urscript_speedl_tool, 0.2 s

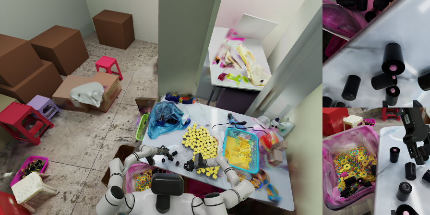R 235 1262 427, -62 77 15, 23 -1 97, 28. L 109 1262 536, 59 77 26, -51 10 86, 49. Camera 1328, 2 78 63, 100 -3 0

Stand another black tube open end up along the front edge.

speedl(in_tool([-0.054, -0.001, 0.065, 0.00, 0.00, 0.00]), a=5) # right
rq_move(255) # right
speedl(in_tool([0.001, -0.009, 0.096, 0.01, 0.00, 0.00]), a=5) # left
rq_move(58) # left
